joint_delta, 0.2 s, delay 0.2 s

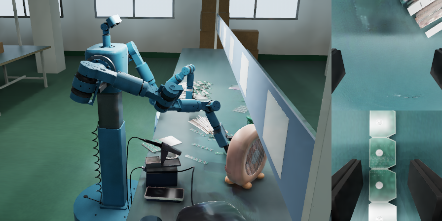R joints -23 101 24 -24 36 59 43, 706 -115 21, 47 -3 -88, -7 -100 0, 38. L joints -117 -88 107 -107 -13 134 -24, 453 413 78, -4 1 -100, 0 -100 -1, 72. Camera 522 -1774 862, -10 93 -34, 99 11 0

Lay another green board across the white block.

R497506513517491488487499
